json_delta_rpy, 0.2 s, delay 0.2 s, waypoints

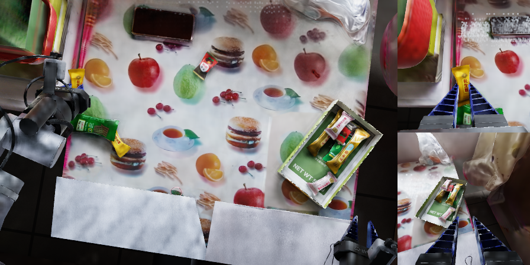R 255 -299 144, 79 -17 -59, -21 -98 0, 33. L 476 439 74, 56 1 -83, 3 -100 1, 23. Camera 363 105 1084, 4 1 -100, 15 -99 0

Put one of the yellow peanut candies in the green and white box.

{"right": {"position": {"x": 0.0, "y": -0.3, "z": 0.0}}, "left": {"position": {"x": -11.6, "y": -66.5, "z": 47.5}, "grip": 0.09}}
